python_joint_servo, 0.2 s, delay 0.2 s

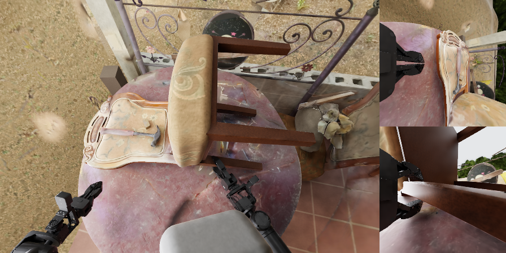R joints 13 -22 26 -101 -106 4 10, 440 -44 61, 84 53 -10, -14 3 -99, 59. L joints 108 70 49 -105 72 -27 -6, 309 523 75, 81 -15 -57, -18 -98 0, 0. Camera 158 11 960, 47 7 -88, 3 -100 -6
right.servo_j([0.222, -0.385, 0.450, -1.754, -1.855, 0.069, 0.181])
right.gripper.move(0.059)
left.servo_j([1.883, 1.219, 0.849, -1.830, 1.250, -0.479, -0.102])
left.gripper.move(0.000)

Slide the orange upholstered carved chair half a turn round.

right.servo_j([0.286, -0.369, 0.468, -1.807, -1.815, 0.025, 0.191])
right.gripper.move(0.019)
left.servo_j([1.878, 1.224, 0.836, -1.798, 1.256, -0.496, -0.133])
